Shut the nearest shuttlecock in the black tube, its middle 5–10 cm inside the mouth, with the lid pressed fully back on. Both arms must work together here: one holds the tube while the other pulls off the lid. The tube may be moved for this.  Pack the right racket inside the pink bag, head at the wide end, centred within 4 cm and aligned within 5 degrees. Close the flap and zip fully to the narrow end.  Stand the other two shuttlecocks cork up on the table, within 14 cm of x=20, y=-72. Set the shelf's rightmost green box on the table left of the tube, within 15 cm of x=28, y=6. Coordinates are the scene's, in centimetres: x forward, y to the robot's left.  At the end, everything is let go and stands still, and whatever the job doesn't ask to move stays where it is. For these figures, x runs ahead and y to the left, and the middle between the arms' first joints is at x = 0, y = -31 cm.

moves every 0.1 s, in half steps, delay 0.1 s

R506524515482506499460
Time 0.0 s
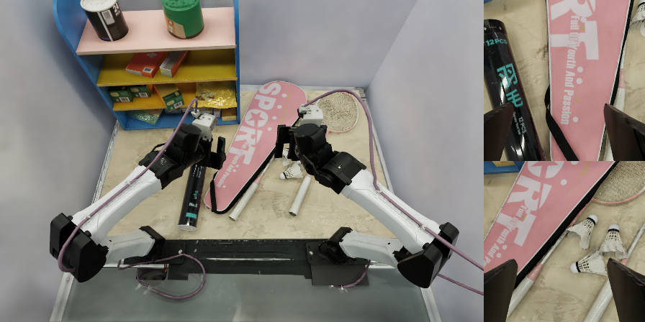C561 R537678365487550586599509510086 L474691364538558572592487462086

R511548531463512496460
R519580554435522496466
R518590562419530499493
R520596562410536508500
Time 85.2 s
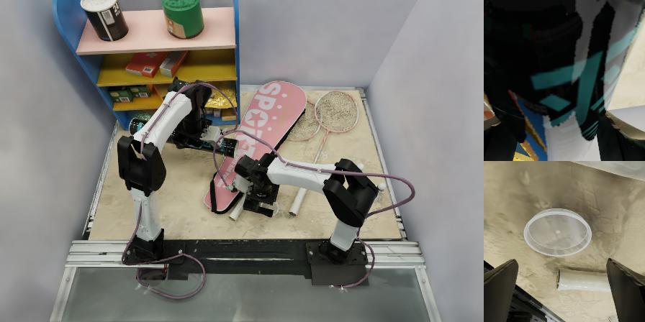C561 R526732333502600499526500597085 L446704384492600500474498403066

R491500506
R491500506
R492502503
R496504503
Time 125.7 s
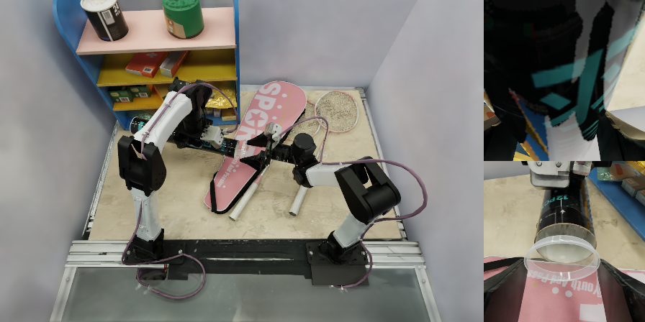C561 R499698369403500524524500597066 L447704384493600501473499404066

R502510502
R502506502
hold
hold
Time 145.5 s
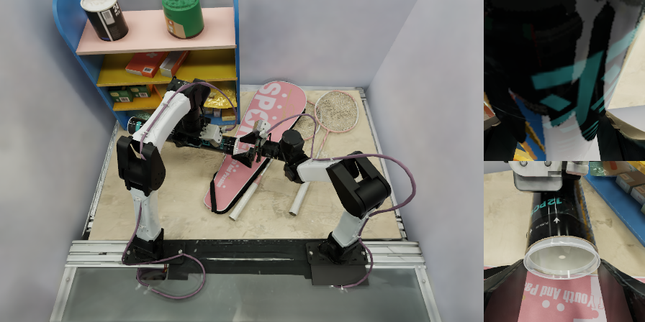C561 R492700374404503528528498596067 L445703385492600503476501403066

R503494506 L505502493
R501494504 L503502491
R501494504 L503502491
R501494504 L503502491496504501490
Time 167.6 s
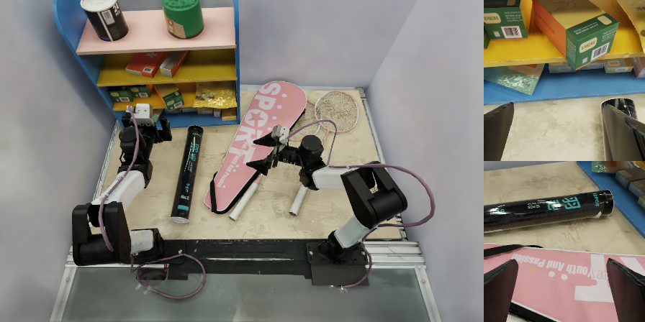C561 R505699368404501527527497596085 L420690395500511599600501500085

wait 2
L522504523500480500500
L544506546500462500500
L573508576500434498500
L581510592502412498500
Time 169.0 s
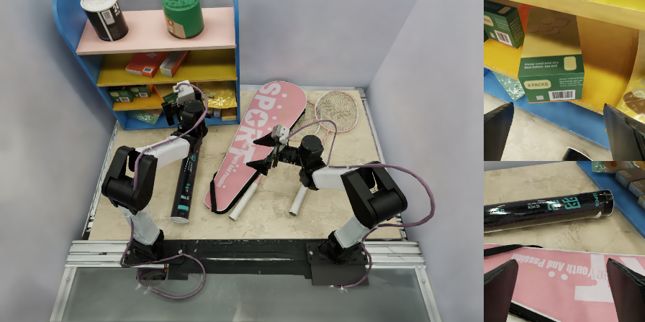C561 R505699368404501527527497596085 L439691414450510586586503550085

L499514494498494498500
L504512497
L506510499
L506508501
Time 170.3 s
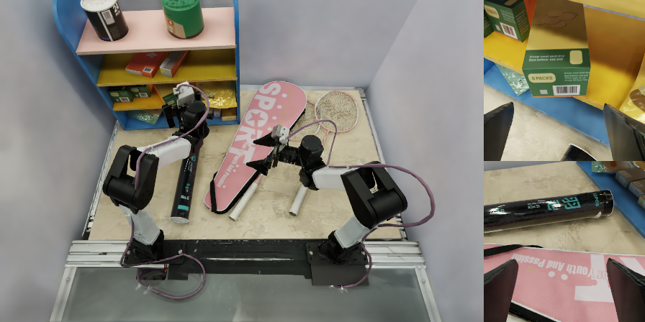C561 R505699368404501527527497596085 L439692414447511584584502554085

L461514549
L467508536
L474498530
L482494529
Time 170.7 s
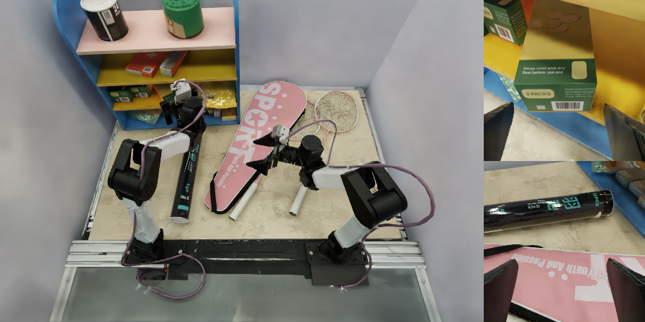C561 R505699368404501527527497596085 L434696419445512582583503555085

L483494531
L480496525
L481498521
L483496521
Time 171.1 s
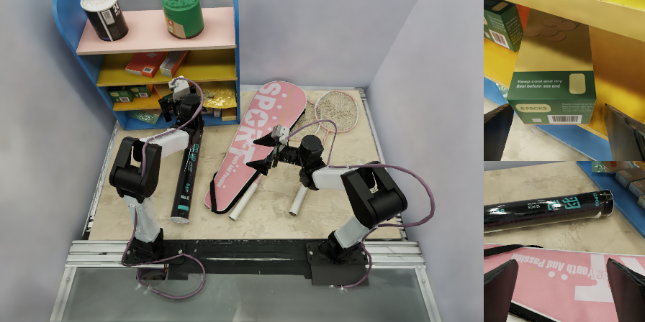C561 R505699368404501527527497596085 L433696423445512583584502555085

L483494523
L479496524
L479496522
L482496515
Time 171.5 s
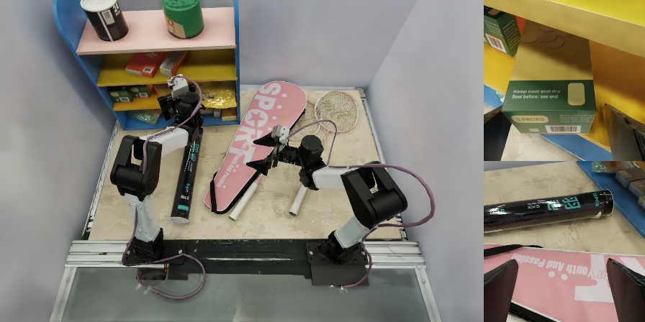C561 R505699368404501527527497596085 L432696425446512583584502555085

L487494510
L491494507
L491494507
L491494507502502502460
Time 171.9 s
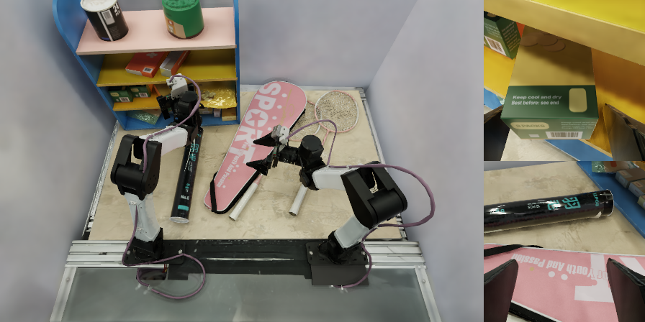C561 R505699368404501527527497596085 L431696426446512583584502554085

L491494506502500502460
L493496505502500502460
L496496503502500502460
L496496503502500500460
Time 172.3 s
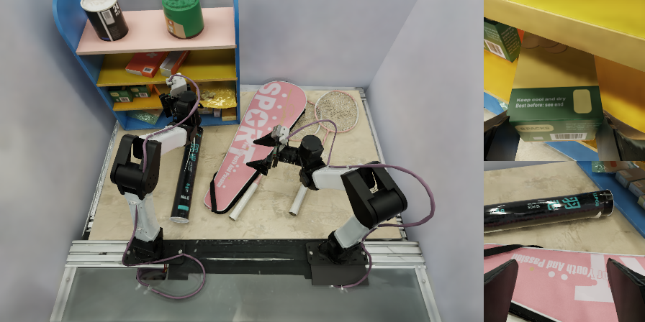C561 R505699368404501527527497596085 L430696426446512584584503554063

L496496501502498500460
L498496500
hold
L498496498
L500496498
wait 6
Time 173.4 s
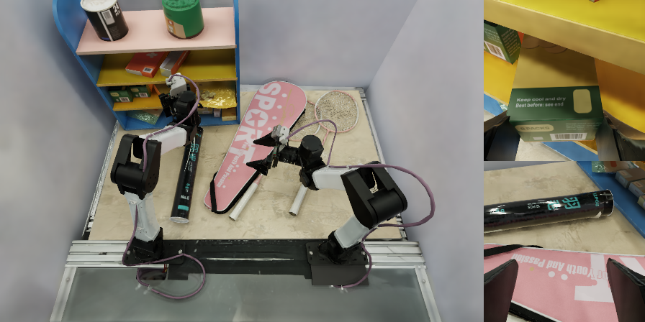C561 R505699368404501527527497596085 L430696427446511584584503554063

hold
hold
hold
hold
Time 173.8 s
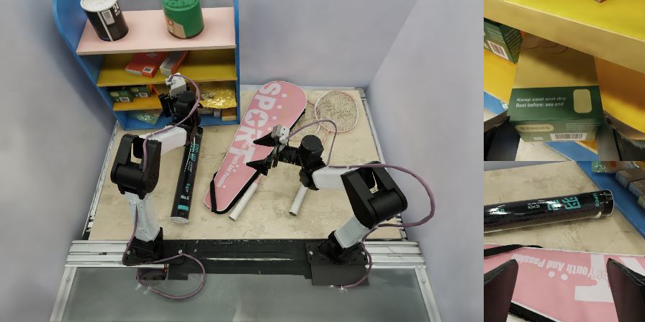C561 R505699368404501527527497596085 L429696426445511583584503555063

hold
L510490488
L518482475
L536480446
L552478417
L574476381
L583474361
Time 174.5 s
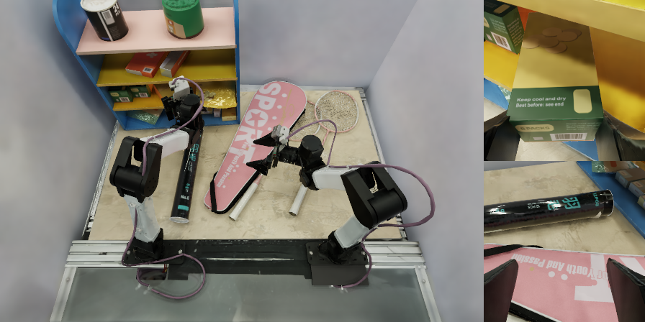C561 R505699368404501527527497596085 L436695418446511583584504554063

L579476348502504498490
L568484341499504496490
L493512369491534495490
L427538400483562497490
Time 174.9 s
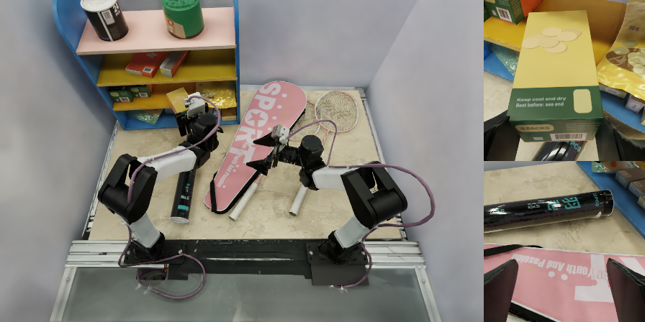C561 R505699368404501527527497596085 L450691400452511587588503548063

L369564430482580501490
L363566453486592502490
L399568463493604505490
L430570467497618507490
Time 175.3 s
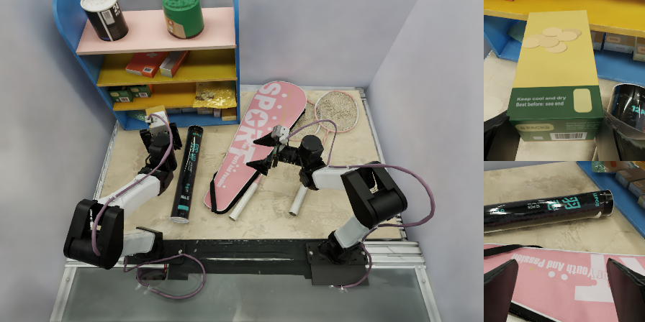C561 R505699368404501527527497596085 L420701386472522593596504528063

L429568459506628501490
L407564448515634496490
L406572444525628490490
L419584438532630487490
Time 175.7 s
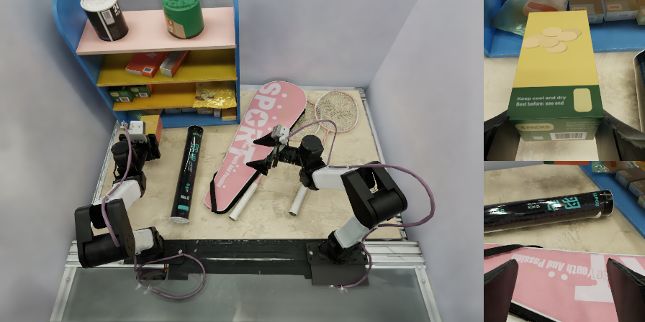C561 R505699368404501527527497596085 L406711385502528596600501498063

L453580445536614486490
L477566455541598489490
L500532464544578497490
L530500471539560502490
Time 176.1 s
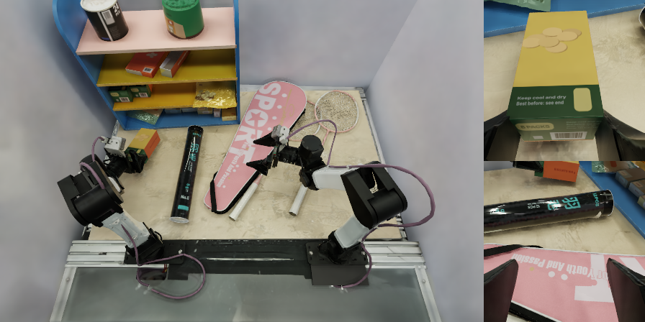C561 R505699368404501527527497596085 L394726381529524593596490472063

L552464484532544507490
L553462490523536506490
L544476487514528502490
L541484487508522501490
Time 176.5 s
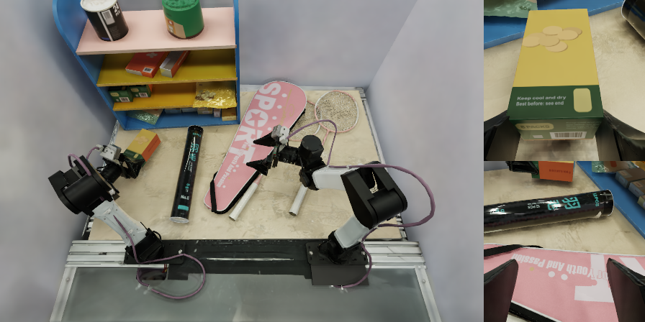C561 R505699368404501527527497596085 L394726380541513590591497459063

L535490488506518499490
L527492490504514497490
L518496489502508498490
L511498490
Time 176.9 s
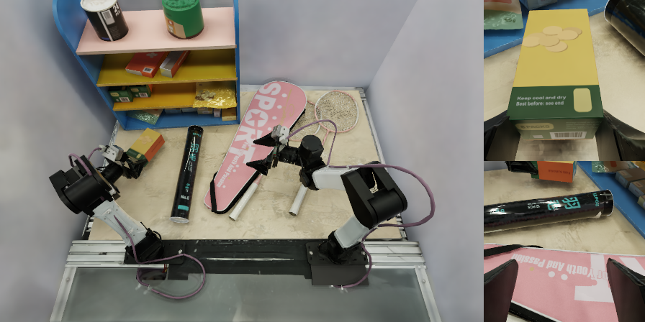C561 R505699368404501527527497596085 L398724379549510587587499451063

L505500495
hold
L496504501
L496504501
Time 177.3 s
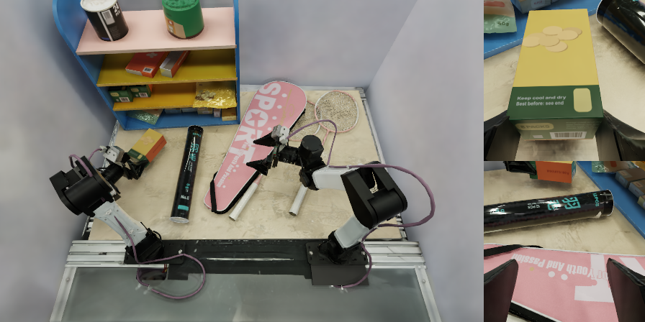C561 R505699368404501527527497596085 L399723378550509586587500450063

L496504501
L496504501
L496504501
L498504500
L498504500
L498504500
L498504500
L498516500
L498524500
L498530500
L500530500
L500526500
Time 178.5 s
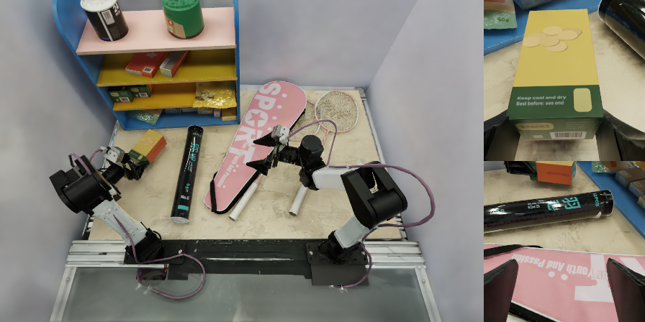C561 R505699368404501527527497596085 L399726378549510586587499451064

L498522500
L498524500
L500528500
L500524500
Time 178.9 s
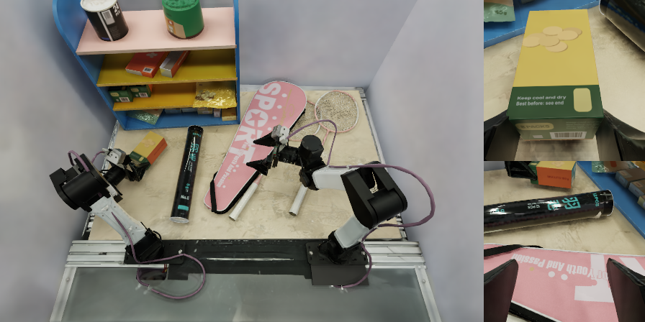C561 R505699368404501527527497596085 L399728378549510587587498451064

L500518500
L498510500
L498508500
L500508500
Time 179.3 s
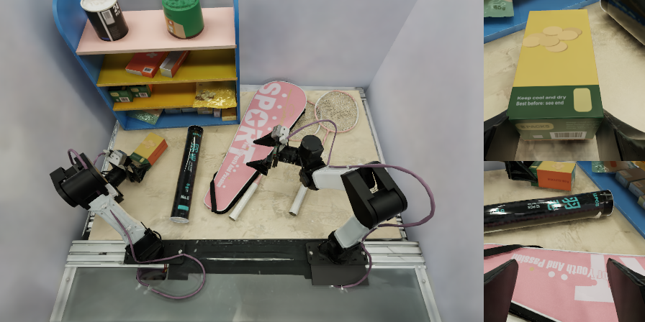C561 R505699368404501527527497596085 L399730378549510587587499451064

L500508500500500498522
L500508500498500498523
L500506500498500498522
L502506498
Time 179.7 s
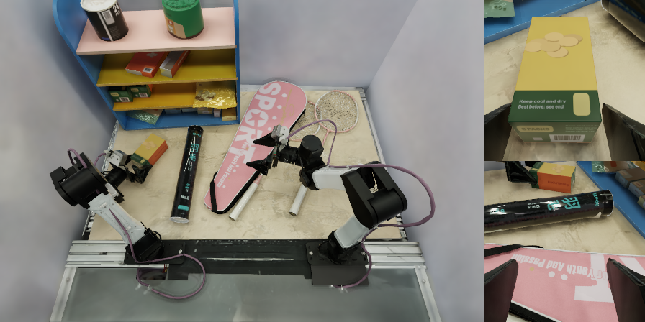C561 R505699368404501527527497596085 L399730378549510587587500451084

L502506498
L502506498
L502506498
L502504498
hold
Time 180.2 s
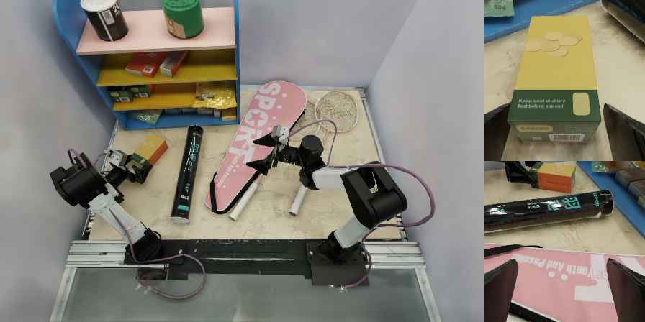C561 R505699368404501527527497596085 L399731378549510587587499451085

hold
hold
hold
L496498503
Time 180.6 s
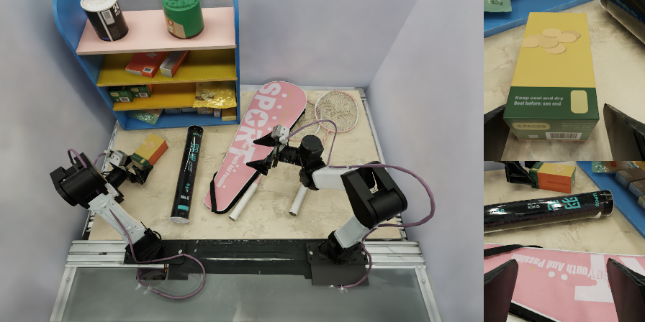C561 R505699368404501527527497596085 L400731378549511586587497451085

L496498503
L496496503
L496496503
L496496503
L498496502
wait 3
R508516501518506487460 L495470493
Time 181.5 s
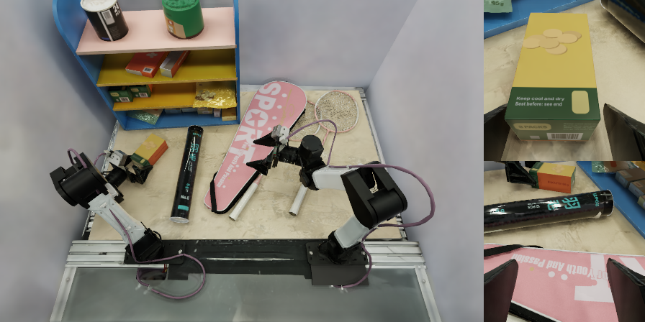C561 R505699368404501527527497596085 L399731378549511586587497451085

R518532501536512474460 L489442483
R530554499560518454460 L487400480
R542580497573524436484 L489372480
R546600495581520420489 L527378490493512497474
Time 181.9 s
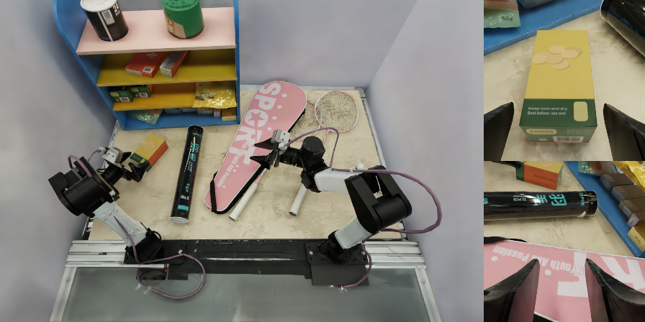C561 R508699369405504532530476592039 L397721377548510587588502452085

R550610498585518410500 L566398498485520492474
R555612501583510400500 L621462507470534491481
R559612501580504394500 L661516517460542492500
R559604499576494389500 L673556521455548499500
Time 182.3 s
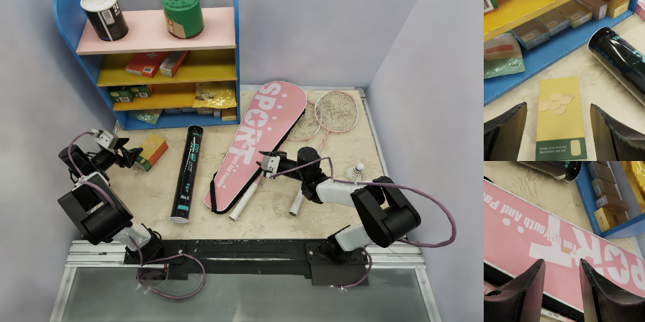C561 R513709369413522544519432571032 L405701380557512581581507442060

R558602495571486387500 L669568522453548508500
R553592492557484398500 L656564526458548517500
R546582487544484410500 L652562527461550524500
R536566486526488437500 L651564523464552530500
